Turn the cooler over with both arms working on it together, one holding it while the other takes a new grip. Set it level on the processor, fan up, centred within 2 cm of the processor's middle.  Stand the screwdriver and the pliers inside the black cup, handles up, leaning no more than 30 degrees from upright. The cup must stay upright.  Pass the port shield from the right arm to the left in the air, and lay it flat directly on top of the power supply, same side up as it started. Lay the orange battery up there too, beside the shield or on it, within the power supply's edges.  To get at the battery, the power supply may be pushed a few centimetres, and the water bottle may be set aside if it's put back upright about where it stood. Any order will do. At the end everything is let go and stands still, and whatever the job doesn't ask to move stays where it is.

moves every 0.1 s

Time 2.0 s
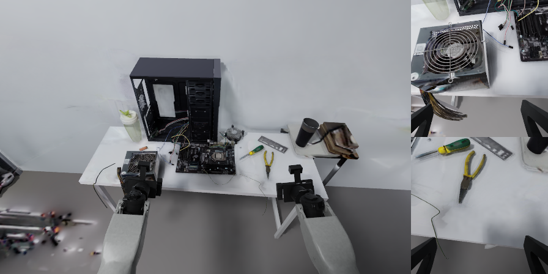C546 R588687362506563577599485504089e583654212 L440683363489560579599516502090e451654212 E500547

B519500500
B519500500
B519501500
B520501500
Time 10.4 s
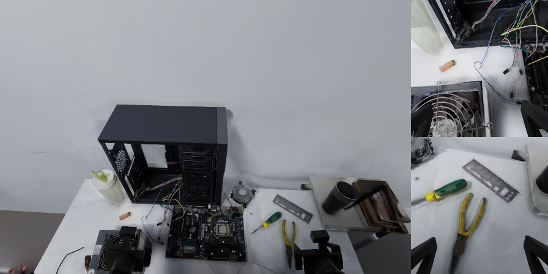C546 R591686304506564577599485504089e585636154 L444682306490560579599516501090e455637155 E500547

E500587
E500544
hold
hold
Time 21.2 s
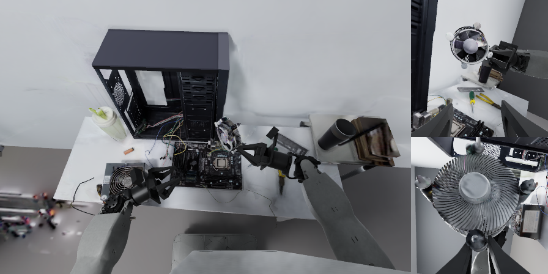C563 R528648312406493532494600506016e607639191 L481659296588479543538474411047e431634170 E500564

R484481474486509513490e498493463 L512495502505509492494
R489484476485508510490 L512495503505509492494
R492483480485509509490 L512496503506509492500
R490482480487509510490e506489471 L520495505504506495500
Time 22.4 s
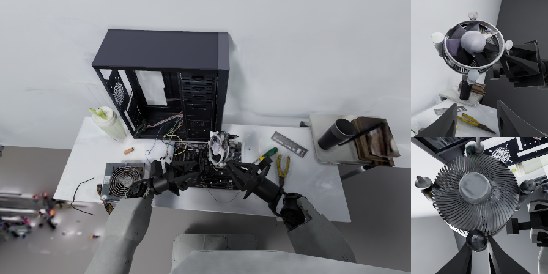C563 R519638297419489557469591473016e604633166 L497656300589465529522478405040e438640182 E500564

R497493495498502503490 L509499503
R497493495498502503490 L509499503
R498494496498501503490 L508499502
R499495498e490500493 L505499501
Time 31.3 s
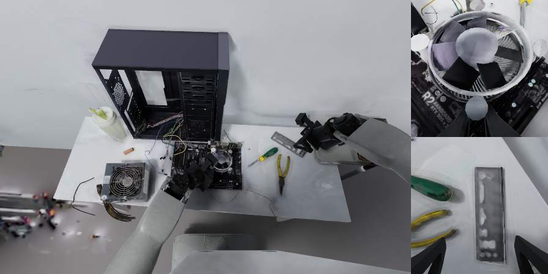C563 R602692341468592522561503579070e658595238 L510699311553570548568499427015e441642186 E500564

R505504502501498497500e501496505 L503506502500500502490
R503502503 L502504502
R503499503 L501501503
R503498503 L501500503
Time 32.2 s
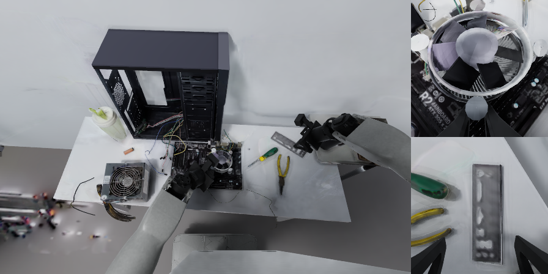C563 R602693341469593522560501580070e657595240 L510700311552571548568500426015e441642186 E500564

hold
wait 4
L500501503
L500503505
L500503505
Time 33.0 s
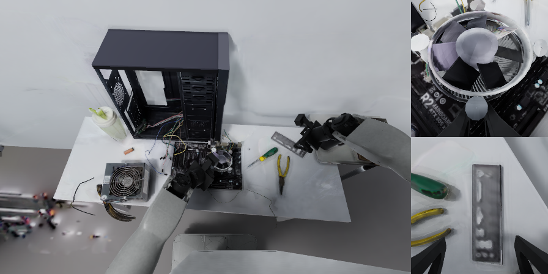C563 R602693341469593522560501580070e657595240 L510701312552571548568500426015e442642187 E500564

L501504504
L501505503
L501507501
L500506500
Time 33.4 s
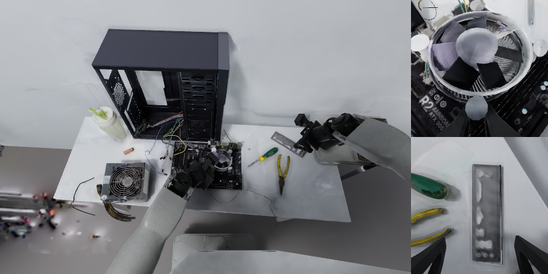C563 R602693341469593522560501580070e657595240 L511703313552571548568500426015e442643189 E500564

L500507500
L500507500
L500507501
L500506501
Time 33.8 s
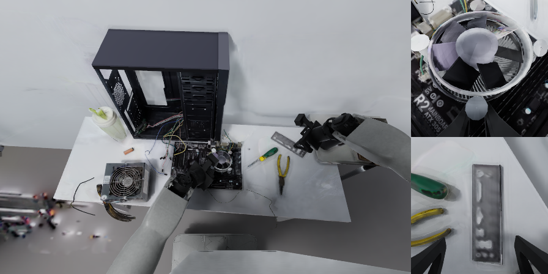C563 R602693341469593522560501580070e657595240 L511706313552571548568500426015e443643189 E500564

L500506500
L500507500
L499509499
L500500500500500500490
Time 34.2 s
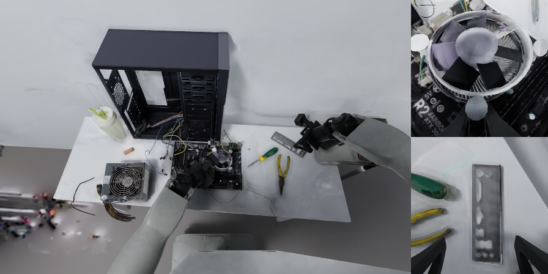C563 R602693341469593522560501580070e657595240 L511706314553569549567501426015e444643190 E500564

L500500500
hold
L499502499
L499502499
L499502499500500500518
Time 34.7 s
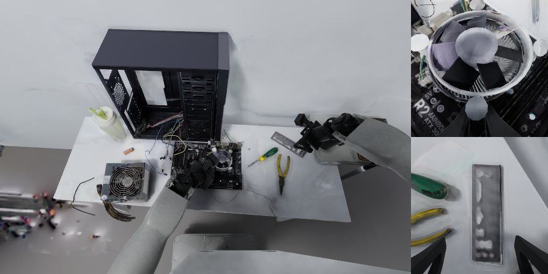C563 R602693341469593522560501580070e657595240 L511706314553569549567501426015e444643190 E500564

L500501499500500500517
L499501499500500500515
L499502499
hold
L499502499
hold
R501510503499500499500 L492490492
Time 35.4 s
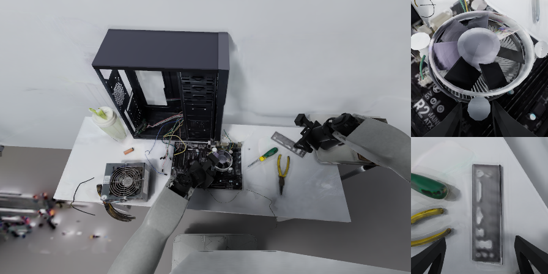C563 R603693342470593522560501580070e657595240 L511706314553569549567501426031e443643189 E500564

R502521505498500497500 L485478485
R500526507497500497500 L480474481
R493520503497499499500 L483485483
R492515504 L488487486
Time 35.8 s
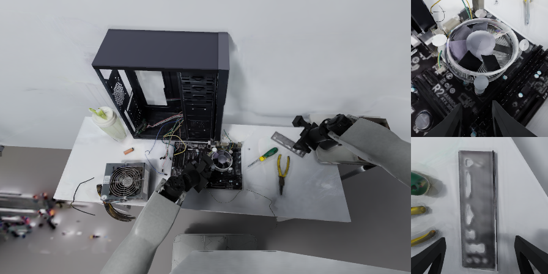C563 R605701344473594519561502579070e653599244 L505697310552569550567502426031e438640183 E500564

R495513504 L492485489
R497514503500500499500 L493484491
R496513501 L492488493
R494511501 L493492493
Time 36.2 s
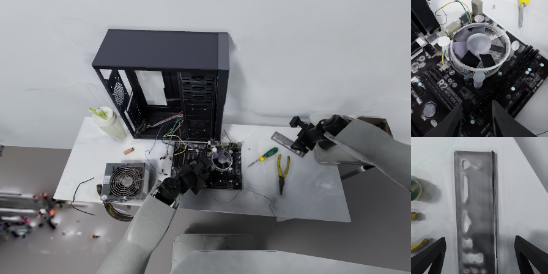C563 R604705345474595519561502579070e651601245 L503692307553569550567502426031e435639180 E500564

R494509501499499500500 L495493494
R496508500 L496494494
R496506501 L496494495
R496506501 L495494495
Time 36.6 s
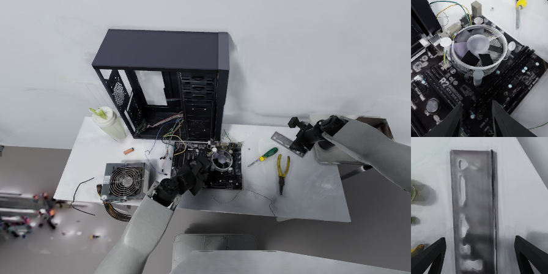C563 R604707346474595518561502579070e649602246 L502689306553569550567502426031e433638179 E500564

R495507501 L495494495
R495506500 L496497496
R495503499 L498499497
R496502499 L499500497
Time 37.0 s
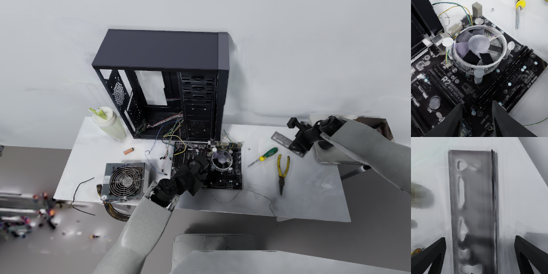C563 R604709346474595518561502579070e648603247 L501687306553569550567502426031e433638178 E500564

R497501499 L499500497
R497501499 L499501498
R497502499
R497501499
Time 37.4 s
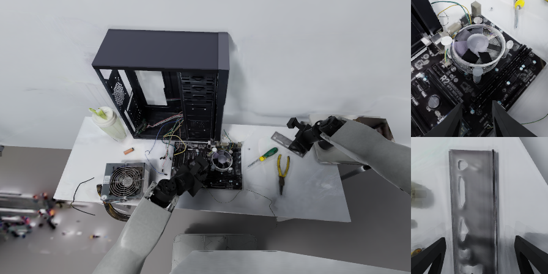C563 R604709346474595518561502579070e648603247 L501687305553569549567501426031e432637178 E500564

R497501499
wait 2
R500502500
R500504500
R500506500
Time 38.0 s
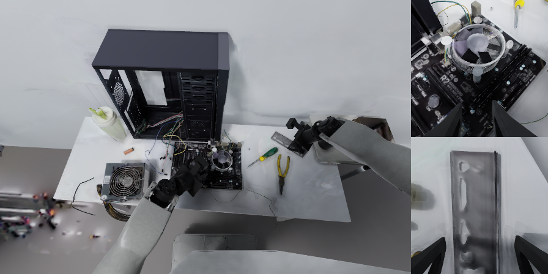C563 R603710346474595518561502579070e648604247 L501688305553569549567501426031e432637178 E500564

R500507500
R500506500
R499506500
R500506500
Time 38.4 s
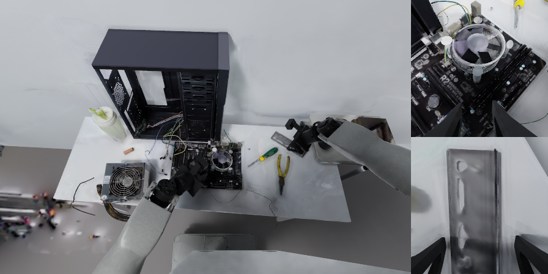C563 R603711346474595518561502579070e647605248 L501688305553569549567501426031e432637178 E500564

R500506499
R500506499
R500506500
R500500500
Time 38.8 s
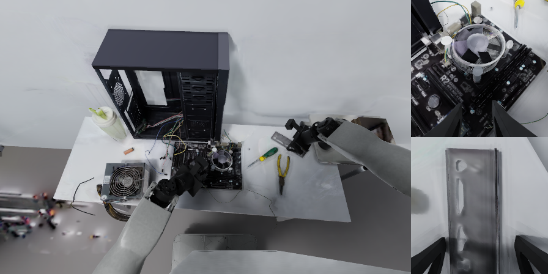C563 R603712346473595517560503580070e646605248 L501688305553569549567501426031e432637178 E500564

hold
hold
R502500499
R502500499
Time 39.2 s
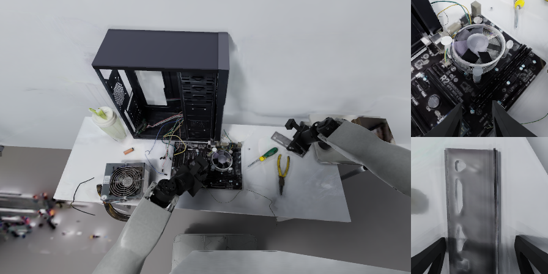C563 R603712347473595518561502580070e646605248 L501688305553569549567501426031e432637178 E500564

R502500499
R501500498
R501502499
R501503499
R501502498
hold
R500508498
R500511498
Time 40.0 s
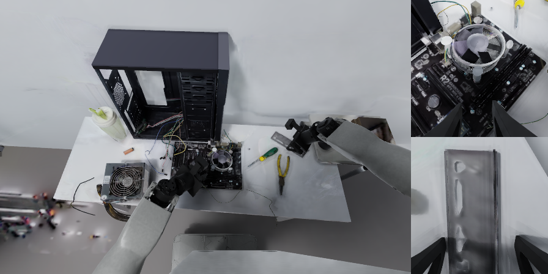C563 R603712347473595518560503580070e646605248 L501688305553569549567501426031e432637178 E500564

R500510498498500501500
R501508494500500498500
R502506490504502495500
R502505486505503494500
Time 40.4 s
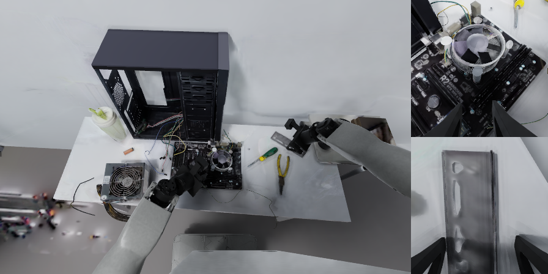C563 R603712347475594522562498579070e646605247 L501688305553569549567501426031e432637178 E500564

R502507485501501497462
R501509486496500500462
R505508491497500499476
R507508494498501498486
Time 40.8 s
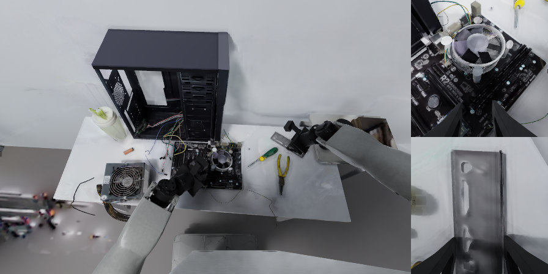C563 R601712345474594521562499579048e647605245 L501688305553569549567501426031e432637178 E500564

R507508494499501498486
R507508494499501498486
R507507494
R507508494
R507509494
R506509494
R500500500500500500490
hold
R501500499
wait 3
R502501499
hold
R500486499 L505494505501506497508
R500470499 L510488509501512495508
R502470501 L507488513503510497500
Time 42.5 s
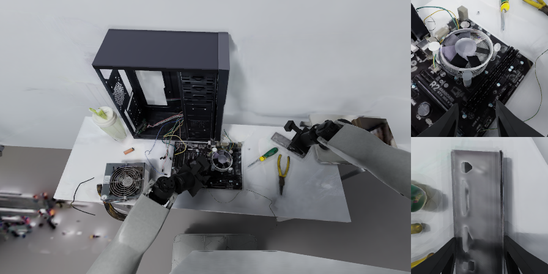C563 R601707343475595520561499579048e650603244 L504686305560567543560498420038e429637182 E500564

R502468502 L507485517504510496507
R498463501 L512485513503513494507
R497469499 L510490509502511496500
R490474496501495501490 L507486515503511496508
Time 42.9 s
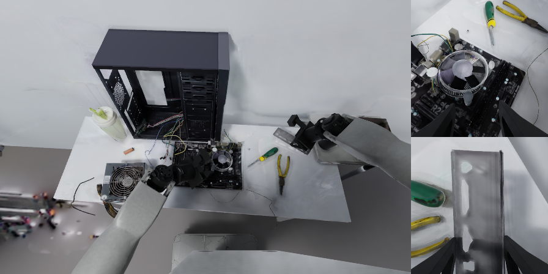C563 R600697343475595521561499579048e654598243 L507682308570562536548496412044e425638190 E500564

R482476490500491500490 L512484514503514494508
R486482491500493500490 L508488513503510496505
R482485491501492501490 L507487515503509496508
R477487487501490500490 L511487511503512494507
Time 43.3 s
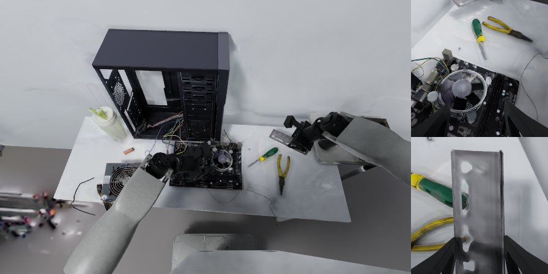C563 R593691338473595518551499586048e656595242 L511676312580555524531495405056e423638201 E500564

R481490488500492500490 L510490510502510496500
R476488488500491501490 L509486515503510496508
R473487486500490501490 L511484513503513494508
R478489489500492501490 L509488512503511496500
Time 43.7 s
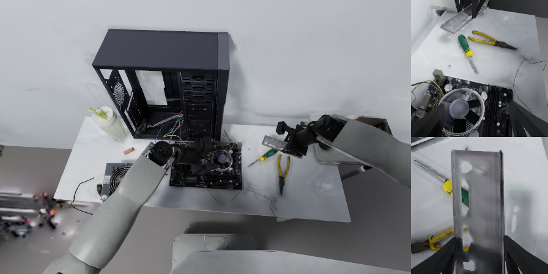C563 R583687331470595513539499592048e657594243 L515672315587548511515496401065e423638211 E500564

R476488488500491501490 L509487515503510496507
R474487486501489500490 L512485513503513494507
R478489489501492500490 L510488512503510495500
R475488488500492501490 L514488513503508496506
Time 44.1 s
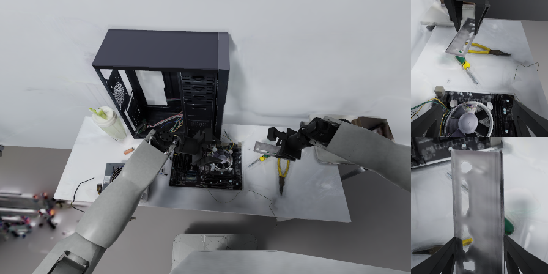C563 R574684325469594510528499596048e657593243 L518669318590544500501498400071e424638220 E500564

R475489487500490500490 L519491509502509496506
R478490489500491500490 L520495506501508496500
R479489492501493501490 L520498506502504497500
R484491495501495501490 L519503503
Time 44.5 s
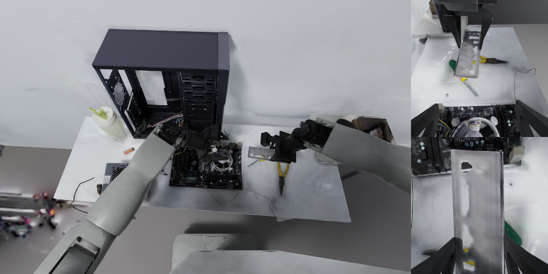C563 R567681320469595507517499599048e656593245 L525667320592539492491499400077e428639227 E500564

R488494495500496501490 L519506500
R489495496500497501490 L517505499
R491495497500497500490 L513504500
R492495498 L510503501
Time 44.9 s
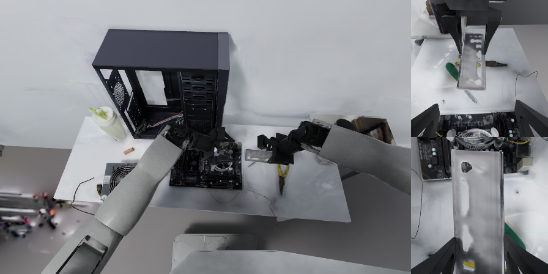C563 R564681318468595505513499599048e656593246 L530670319592539491491499400077e432640227 E500564

R493495499500498500490 L509503501
R493495499 L510502501
R493496498500498501490 L510502502
R494496498500497501490 L510501502
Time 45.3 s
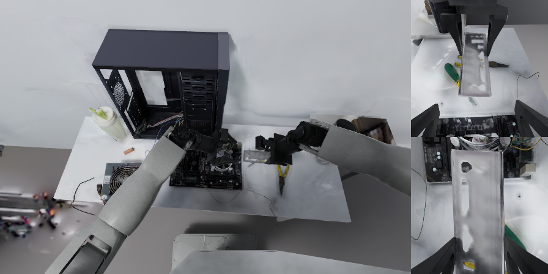C563 R562680317468595504511499599048e656593247 L532671319592539491491499400077e433640227 E500564

R496497500 L507500502
R496497502 L505499502
R497497502 L503499502
R497497502 L502499502
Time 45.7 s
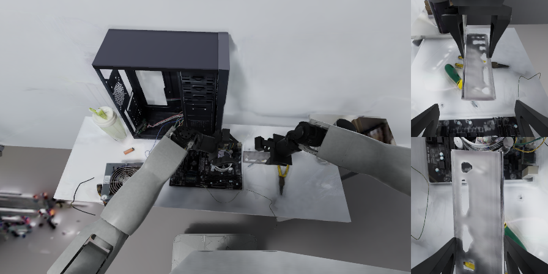C563 R561680316468595504509499600048e656593247 L533671319592539491491499400077e434640228 E500564

R498497502 L502499501
R498498502
R498498501
R499499501
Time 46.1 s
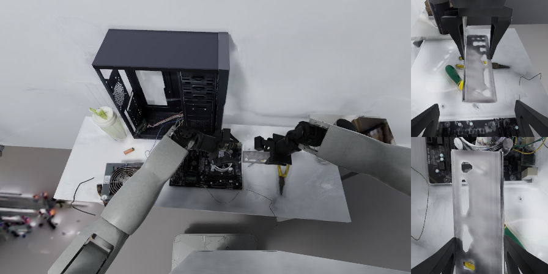C563 R561679317468595504509499600048e655593247 L534671319592539492491500400077e435641228 E500564

hold
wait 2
L508507499
L515514497
L518515496
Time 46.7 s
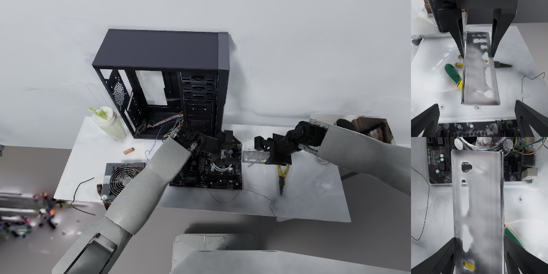C563 R561679317468595504509499600048e655593247 L537675319592539492491500400077e437641228 E500564

L511508497
L507506499499499500495
L506506500500499500495
L505508499
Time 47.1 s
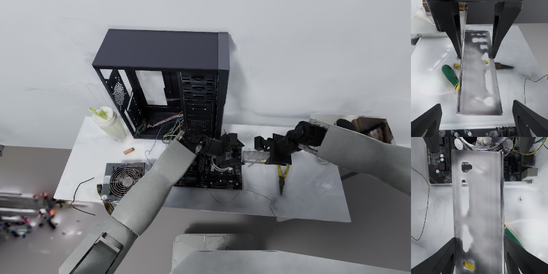C563 R561679317468595504509499600048e655593247 L540678319592539492492500400072e439642228 E500564

L507506497
L507506498
L506506498
L505506499
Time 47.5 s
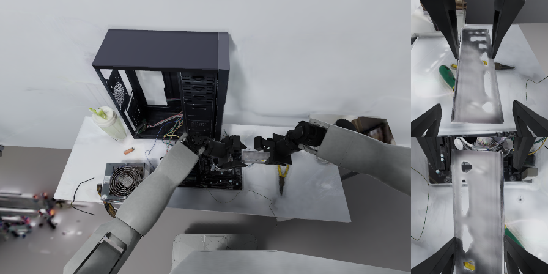C563 R561679317468595504509499600048e655593247 L543680318592539492491500400072e441642228 E500564

L505504499
L503502500500499500463
L501500500500499500463
L500500499500500500477
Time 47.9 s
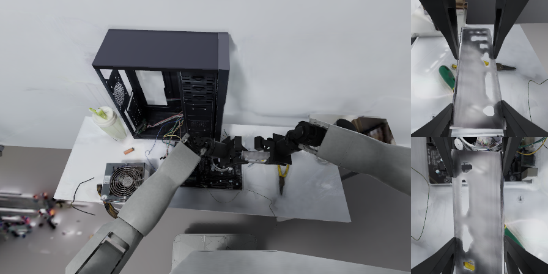C563 R561679317468595504509499600048e655593247 L544681318592539493492500400047e442642228 E500564

L500500499499500500488
L499500499499500500488
L499500499500500500488
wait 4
R500500500500500500523
R500500500500501500523
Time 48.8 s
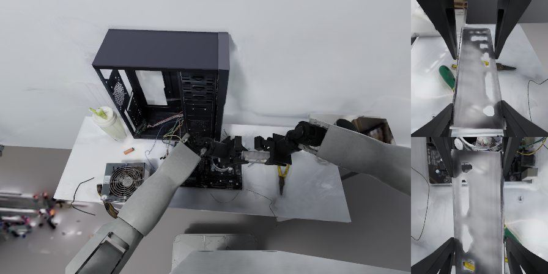C563 R561679317468595504509499600059e655593247 L544681318592539493492500400047e442642228 E500564

R500500500500501500517
hold
hold
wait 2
R503492499
